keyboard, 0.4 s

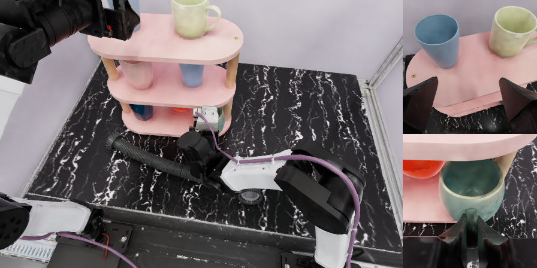R 19 659 458, 10 22 97, 99 -5 -9, 13. L -174 293 496, 36 20 91, 93 -1 -36, 87. Camera 767, 0 83 56, 100 0 0

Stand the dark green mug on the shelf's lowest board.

R> f8 x13
